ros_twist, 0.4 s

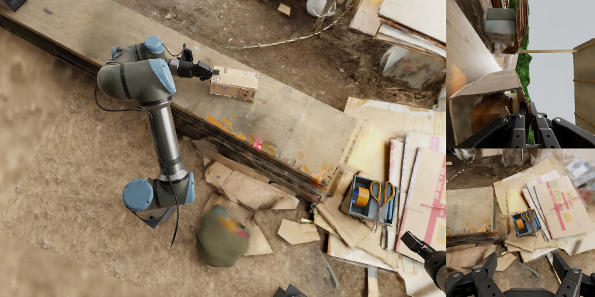R 369 -426 717, 49 2 -87, 1 -100 -1, 88. L 633 481 406, 45 -89 5, -2 4 100, 10. Camera 51 23 1545, 25 18 -95, 59 -81 0

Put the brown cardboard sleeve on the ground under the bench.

right_twist: {linear: {x: 0.000, y: 0.000, z: 0.000}, angular: {x: 0.00, y: 0.00, z: 0.00}}
right_gripper: {position: 0.088}
left_twist: {linear: {x: 0.000, y: 0.001, z: 0.047}, angular: {x: -0.01, y: -0.01, z: 0.00}}
left_gripper: {position: 0.009}
